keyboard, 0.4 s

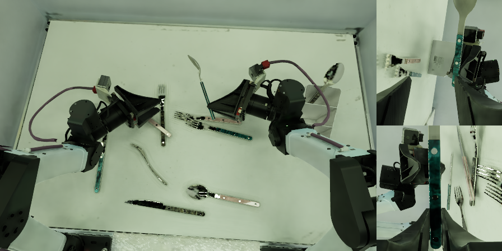R 67 624 241, -90 18 40, 21 98 2, 12. L -102 644 249, 73 22 65, 17 -98 14, 48. Camera 749, -1 96 28, 100 1 0

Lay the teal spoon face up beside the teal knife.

R> a26 r4 w1 k1 j4 x12 L> d25 r2 w12 q1 l3
